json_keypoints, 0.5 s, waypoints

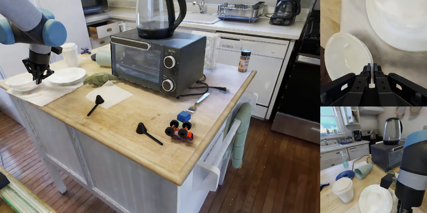R 390 316 51, -15 42 -89, 32 -84 -45, 5. Camera 2 -557 419, 70 45 -55, 53 -85 -2
{"arm": {"points": [408.9, 265.8, 157.9, 386.5, 326.7, 56.2, 394.3, 306.2, 45.2]}}

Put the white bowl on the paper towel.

{"arm": {"points": [409.2, 265.7, 152.0, 381.6, 339.9, 57.5, 399.4, 292.7, 32.1]}}
